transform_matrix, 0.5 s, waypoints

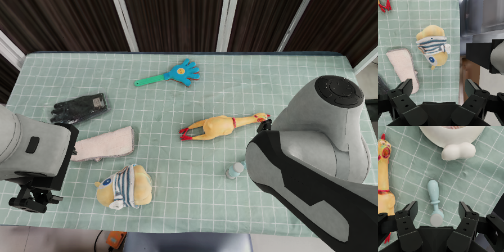R 445 -224 152, 0 0 -100, -92 -40 0, 66. L 329 245 318, -2 0 -100, -100 4 2, 85. Camera 250 -10 761, 41 2 -91, 5 -100 0
right matrix: 0.402 -0.916 0.000 0.445 -0.916 -0.402 0.004 -0.224 -0.004 -0.002 -1.000 0.152; gripper: 0.066
left matrix: -0.038 -0.999 -0.017 0.329 -0.999 0.038 0.001 0.245 -0.001 0.017 -1.000 0.318; gripper: 0.085

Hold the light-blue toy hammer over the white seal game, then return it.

right matrix: 0.474 -0.880 -0.002 0.456 -0.880 -0.474 0.002 -0.222 -0.002 0.001 -1.000 0.128
